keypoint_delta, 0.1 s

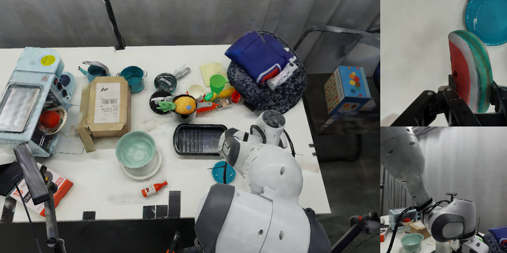R 244 1037 380, -1 100 -1, -75 0 66, 42. Camera 1136, 0 89 45, 100 0 0

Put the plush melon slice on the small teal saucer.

R466499487474500529531500473
